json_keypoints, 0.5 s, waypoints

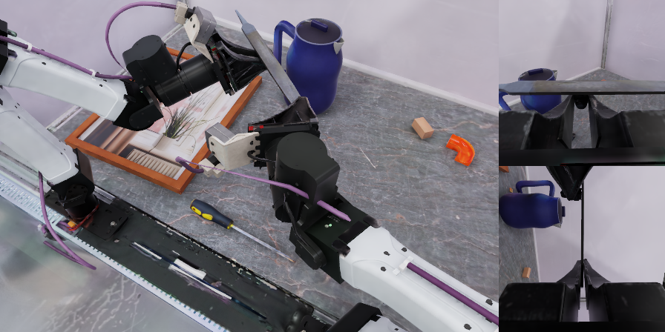R 225 -69 302, 82 58 1, -1 0 100, 4. L 322 47 287, 73 -61 30, -64 -76 1, 18. Camera -205 -227 716, 54 31 -78, 50 -87 0
{"right": {"points": [126.8, -138.5, 301.1, 224.8, -69.1, 289.9, 224.6, -69.1, 313.7]}, "left": {"points": [233.9, 121.0, 251.5, 309.5, 32.8, 287.1, 334.3, 62.2, 286.6]}}

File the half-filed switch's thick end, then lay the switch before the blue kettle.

{"right": {"points": [126.8, -138.7, 301.1, 224.9, -69.5, 292.0, 224.8, -69.5, 312.0]}, "left": {"points": [235.2, 124.7, 251.8, 319.9, 46.8, 287.4, 332.1, 62.6, 287.2]}}
